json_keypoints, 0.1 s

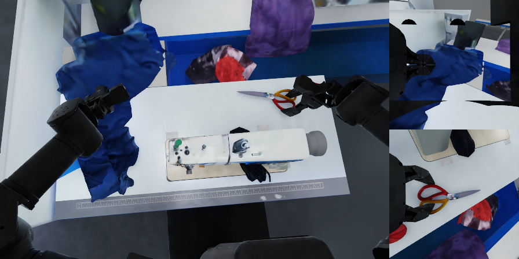R 521 -316 19, 14 30 -94, 90 -44 0, 68. L 598 434 134, 66 17 -73, -66 -34 -67, 0. Camera 240 121 948, 21 -3 -98, -8 -100 1
{"right": {"points": [504.2, -351.7, 132.4, 482.0, -296.7, 19.3, 560.8, -334.9, 19.1]}, "left": {"points": [519.0, 413.6, 221.9, 591.2, 431.1, 127.1, 604.4, 437.8, 140.6]}}

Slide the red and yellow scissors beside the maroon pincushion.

{"right": {"points": [496.3, -363.8, 133.9, 489.7, -313.5, 21.0, 542.6, -342.0, 21.2]}, "left": {"points": [519.0, 413.6, 222.0, 591.2, 431.1, 127.3, 604.4, 437.8, 140.7]}}
